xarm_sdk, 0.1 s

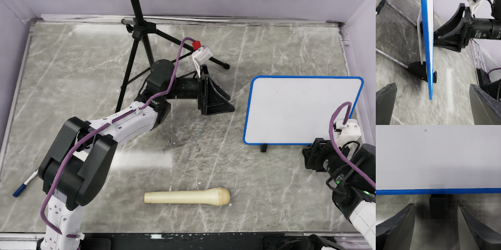R 281 -382 23, 75 -1 -67, -2 -100 -1, 43. L 397 -109 134, 1 -100 -1, -70 -1 72, 76. Camera 141 8 738, 29 -1 -96, 0 -100 1
right.set_servo_cartesian([280.9, -382.2, 22.7, -179.1, -48.2, -1.8])
right.set_gripper_position(424)
left.set_servo_cartesian([396.7, -109.4, 134.3, 90.5, -44.3, 0.3])
left.set_gripper_position(746)

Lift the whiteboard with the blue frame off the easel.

right.set_servo_cartesian([272.6, -380.9, 33.7, -178.3, -48.5, -2.3])
right.set_gripper_position(428)
left.set_servo_cartesian([401.2, -129.0, 133.3, 90.9, -43.9, -0.3])
left.set_gripper_position(748)
